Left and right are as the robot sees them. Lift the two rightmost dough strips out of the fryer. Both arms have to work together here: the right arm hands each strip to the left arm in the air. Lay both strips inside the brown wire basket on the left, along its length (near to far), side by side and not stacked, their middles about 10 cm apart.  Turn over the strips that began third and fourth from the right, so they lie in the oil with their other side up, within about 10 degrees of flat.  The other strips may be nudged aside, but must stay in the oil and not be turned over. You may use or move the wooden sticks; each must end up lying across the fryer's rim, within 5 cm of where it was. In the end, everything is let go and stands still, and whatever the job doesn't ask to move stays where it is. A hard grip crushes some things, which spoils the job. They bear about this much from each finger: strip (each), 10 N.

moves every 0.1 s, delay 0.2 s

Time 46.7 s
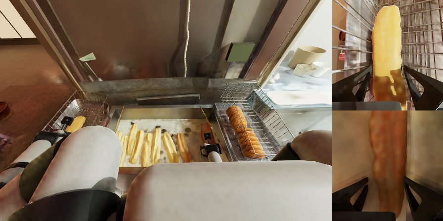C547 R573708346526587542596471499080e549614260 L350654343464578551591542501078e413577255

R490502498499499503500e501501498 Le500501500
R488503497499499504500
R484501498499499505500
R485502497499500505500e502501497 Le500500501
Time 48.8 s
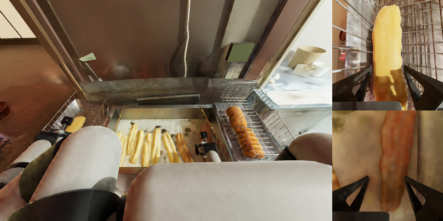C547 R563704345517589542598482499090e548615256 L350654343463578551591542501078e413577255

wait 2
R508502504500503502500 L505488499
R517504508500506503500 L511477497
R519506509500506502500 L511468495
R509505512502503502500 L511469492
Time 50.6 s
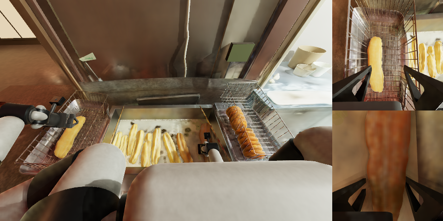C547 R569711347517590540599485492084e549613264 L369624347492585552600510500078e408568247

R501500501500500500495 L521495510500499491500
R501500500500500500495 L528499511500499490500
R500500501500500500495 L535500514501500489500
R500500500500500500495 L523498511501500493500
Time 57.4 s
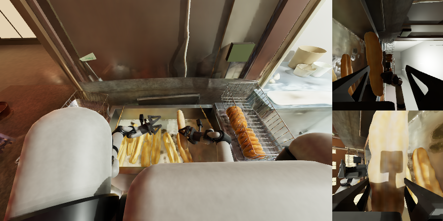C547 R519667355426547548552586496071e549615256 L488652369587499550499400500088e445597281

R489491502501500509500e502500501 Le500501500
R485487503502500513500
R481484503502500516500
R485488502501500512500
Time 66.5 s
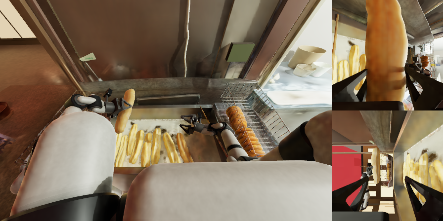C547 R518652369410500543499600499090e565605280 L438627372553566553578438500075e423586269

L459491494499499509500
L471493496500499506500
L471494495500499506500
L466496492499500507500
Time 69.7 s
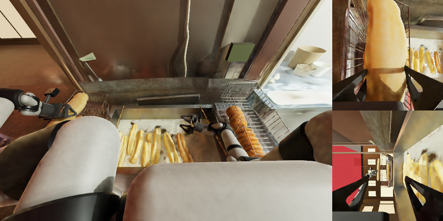C547 R518652369410500543499600500090e565605280 L367618355509586550599488502075e406555261

L497498500
L497498500
L497498500
L498498500
hold
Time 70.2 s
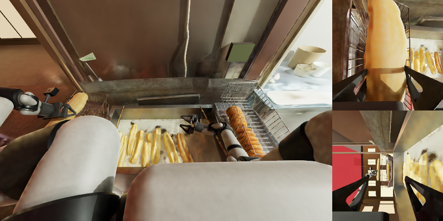C547 R518652369410500543500600500090e565605280 L367618355509586550599489502075e406554262

hold
L503514497500500498500
L506528494500500496500
L508540490499499495500
L511548486498499494500
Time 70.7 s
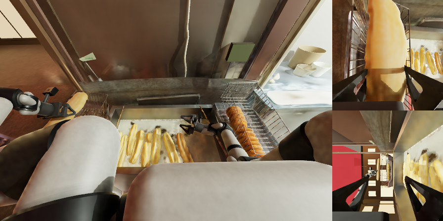C547 R518652369410500543500600500090e565605280 L366618356509585551599489501075e407555262

L510544488499500494500
L506527492499500497500
L506527496499500498500
L507532499500500498500
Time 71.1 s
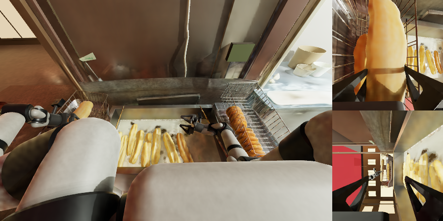C547 R518652369410500543500600500090e565605280 L369632352514585551598482502075e408561261

L509535500
L510526499500500497500
L507518503
L503515505
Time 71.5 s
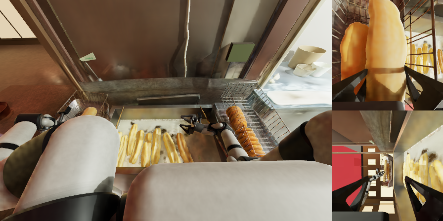C547 R518652369410500543500600500090e565605280 L371646350516585549598480502075e410567263

L504515505
L508515503
L506513502
L503509502
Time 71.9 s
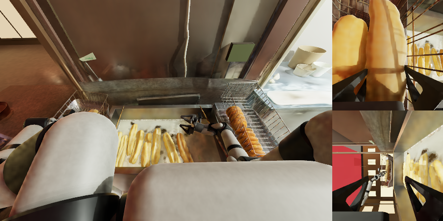C547 R518652369410500543500600500090e565605280 L372651351516585550598480502075e413570265

L504507503
L504508502
L504510501
L504507501
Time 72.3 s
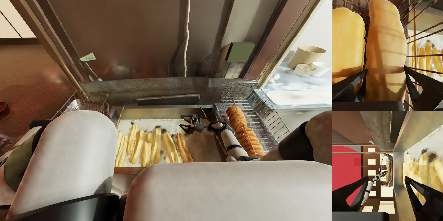C547 R518652369410500543500600500090e565605280 L372655352516585550598480502075e414572267

L504504501
L503502501
L501502501
L501502500
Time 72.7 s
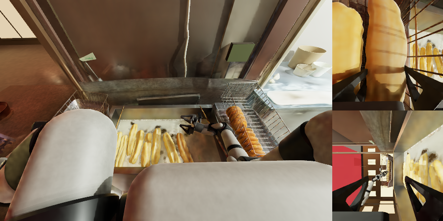C547 R518652369410500543500600500090e565605280 L373656352517585550598479502075e415573268

L500502500500500500514
L500502500500500500509
hold
L500502498
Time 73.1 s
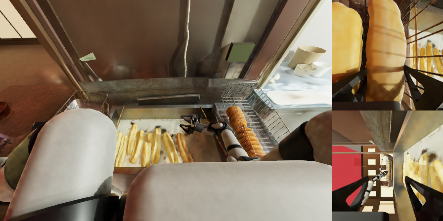C547 R518652369410500543500600500090e565605280 L373657352517585550598479502079e415573269

L500502498
L500502499
hold
L500502499
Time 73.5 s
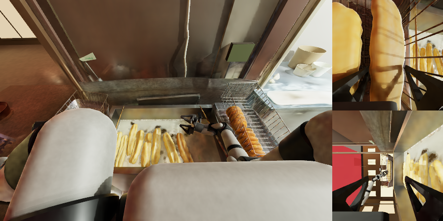C547 R518652369410500543500600500090e565605280 L373657352517585551598479502084e415573269

hold
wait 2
L497487498
L495475496
L490458496
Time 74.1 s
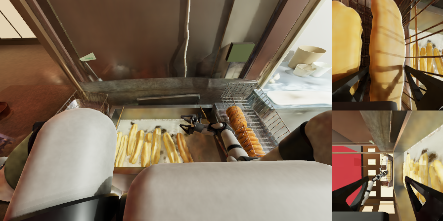C547 R518652369410500543500600500090e565605280 L373657352517585550598479502084e415573269

L485449495
L490444502501500506500
L495444509501500511500
L508449516501502514500
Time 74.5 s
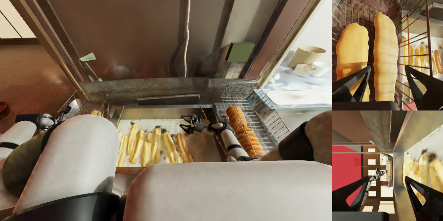C547 R518652369410500543500600500090e565605280 L371640352517584551598480502084e410566262

L516454520502502516500
L528474517501501507505
L535492511500500497505
L538500509499500492500
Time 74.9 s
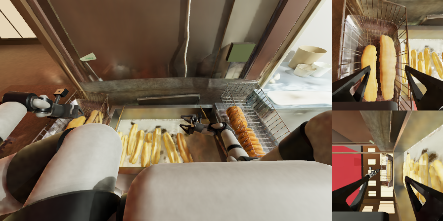C547 R518652369410500543500600500090e565605280 L374619359501584554600499500085e407559259

L528498508500501494500
L526495510501501495500e505513504
L532498510501500495500e506518504
L541500512502500494500
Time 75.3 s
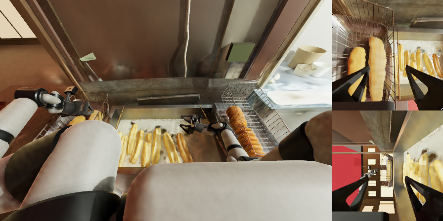C547 R518652369410500543500600500090e565605280 L385620361507585552600492500088e407561260

L528499508501500495500
L527499507501501495500
L533500509501500495500
L541500511501501493500
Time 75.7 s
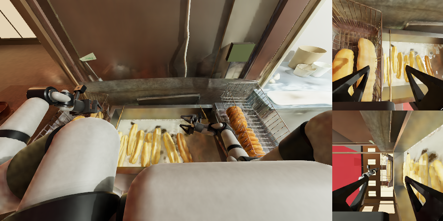C547 R518652369410500543500600500090e565605280 L396621365512584553599486501088e410568261

L530501507500501495500
L528499507501500496500
L534499508501500495500
L543501509501501492500
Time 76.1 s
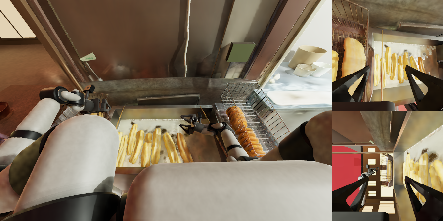C547 R518652369410500543500600500090e565605280 L407622368517583553598480501088e413573264

L529501506500501495500
L528501505501501495500
L533502505501501495500
L541505505501501493500
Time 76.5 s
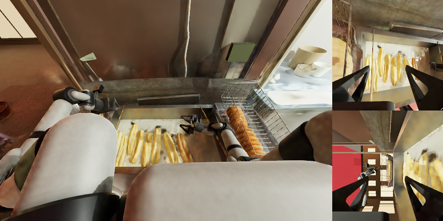C547 R518652369410500543500600500090e565605280 L419624370522581554596473501088e416578266

L530504503500501495500e515518505
L527505501500501496500e516519504
L530508500500500496500
L536511500500500496500
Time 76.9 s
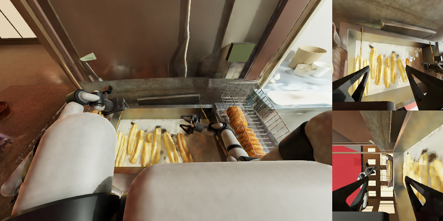C547 R518652369410500543500600500090e565605280 L432626372529579554594466500088e422585268

L525509498499501497500
L527510496499502497500
L528512496499501499500e520518500
L536516494498501499500e527523500
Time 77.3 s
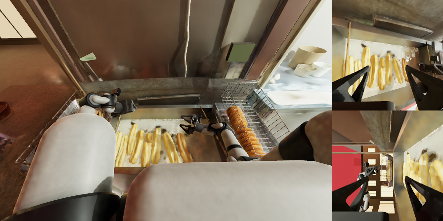C547 R518652369410500543500600500090e565605280 L442630372532578554593463500088e427591269

L527514494498501498500
L523514493498501499500
L522516493
L532520491498501499500e526519495
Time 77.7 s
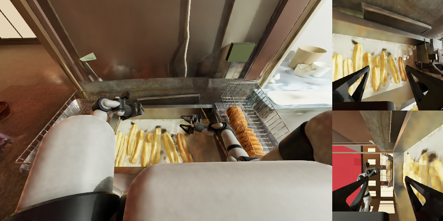C547 R518652369410500543500600500090e565605280 L453636371534579551592461500088e436598269

L522514492e524517496
L521513492
L522515492499500500500
L528521489498501499500e525514493
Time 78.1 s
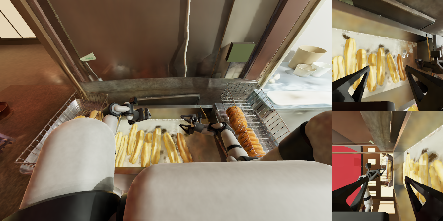C547 R518652369410500543500600500090e565605280 L463643368535580549592460500088e442603268

L521515492e524513495
L521514491498501498500
L522516491
L529522488498501499500
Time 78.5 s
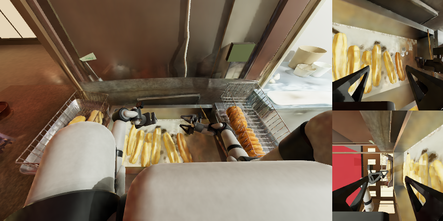C547 R518652369410500543500600500090e565605280 L472650365535581547592460500088e451607265

L518517490e523510492
L513517490498499501500e527510491
L519519488
L526524484499498499500
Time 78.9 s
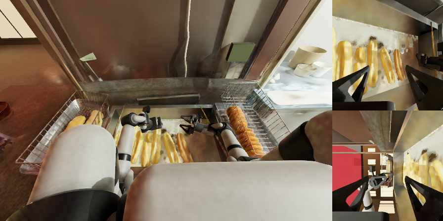C547 R518652369410500543500600500090e565605280 L480657361535582545592461500088e457610263

L515517488e520507488
L511519486498497501500e523507487
L515521484499497501500
L518526481499496501500
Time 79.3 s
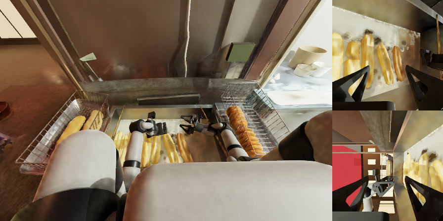C547 R518652369410500543500600500090e565605280 L487664357534583544592461502088e464613259

L512520485498497501500e521504486
L509521485498497501500e524503486
L513520485499497500500
L513522483499496501500
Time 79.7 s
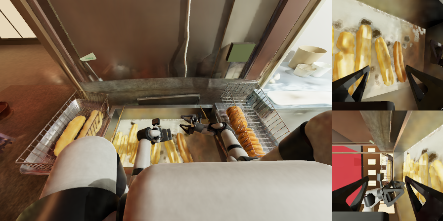C547 R518652369410500543500600500090e565605280 L493673352531584544593463506088e471615253

L512521483498497501500
L505512490e512500492
Re501499501 L500504496500499500495e505500497
L503504496500499499495
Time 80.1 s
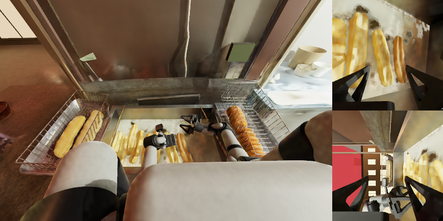C547 R518652369410500543500600500090e565605280 L498681346528585544593464510088e478615248

L504508494500498500500
Re500499502 L503507494e498500497
L503508492
L501506495499499501500
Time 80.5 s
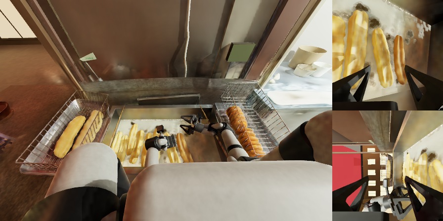C547 R518653369410500543500600499090e565605280 L499682346527585546593464511084e479615247

L502507495
L503506494
Re500500501 L501504495e498500497
L501505495
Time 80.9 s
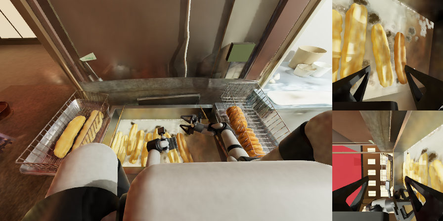C547 R518653369410500543500600499090e565605280 L501685343527585545593465512084e479615246

L501506495499498500500
L501505496
L501504496
L500501499
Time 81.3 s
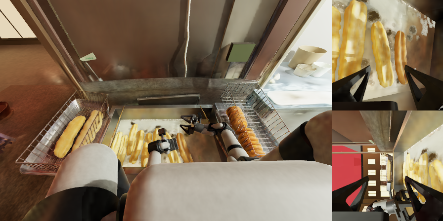C547 R518653369410500543500600499090e565605280 L501686342525586545593466513084e479615246

hold
hold
hold
hold
hold
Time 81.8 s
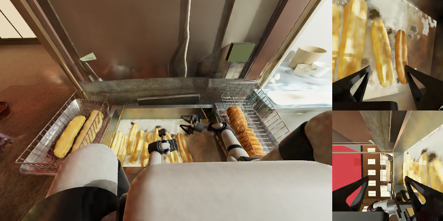C547 R518653369410500543500600499090e565605280 L501687342525586545593466513084e479615246

hold
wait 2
Re501499501 Le495500500
L503510500500500504500
Re500499501 L501511501501501504500e495500505
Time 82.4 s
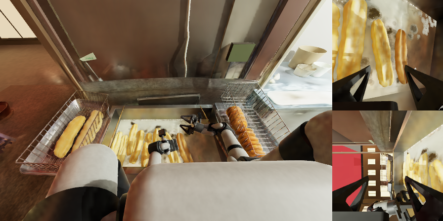C547 R518653369410500543500600500090e565605280 L502687342526586544593465514084e479615246

L503516501500501505500
L501515506501499506500
Re500499501 L503511503500500505500e498499508
L504508503501500503500
